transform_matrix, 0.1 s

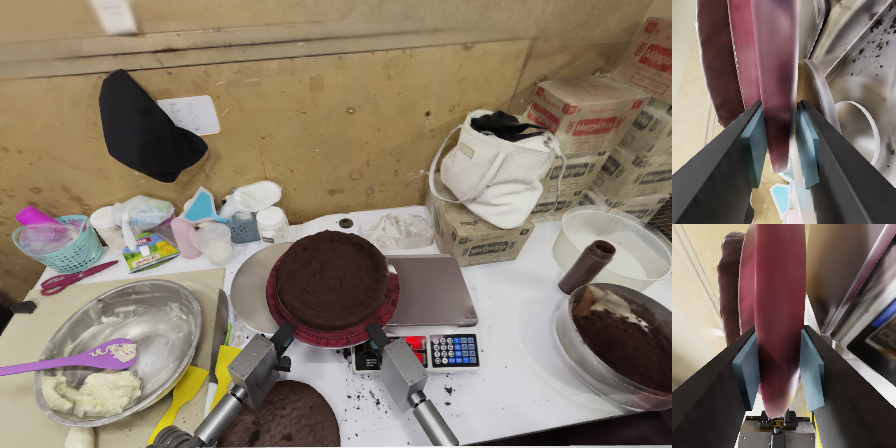R 419 -76 155, 89 46 -3, -2 -4 -100, 25. L 424 117 154, 85 -52 -6, -4 4 -100, 19. Base. Camera 73 3 837, 72 0 -70, 0 -100 -1
right matrix: 0.459 -0.018 0.888 0.419 -0.888 -0.037 0.458 -0.076 0.025 -0.999 -0.033 0.155; gripper: 0.025
left matrix: -0.525 -0.039 0.850 0.424 -0.851 0.045 -0.523 0.117 -0.018 -0.998 -0.057 0.154; gripper: 0.019
base: 0.000 0.000 0.000

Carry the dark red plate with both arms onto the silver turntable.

right matrix: 0.459 -0.018 0.888 0.420 -0.888 -0.037 0.458 -0.064 0.025 -0.999 -0.033 0.154; gripper: 0.014
left matrix: -0.524 -0.040 0.851 0.425 -0.852 0.045 -0.522 0.129 -0.018 -0.998 -0.057 0.153; gripper: 0.006
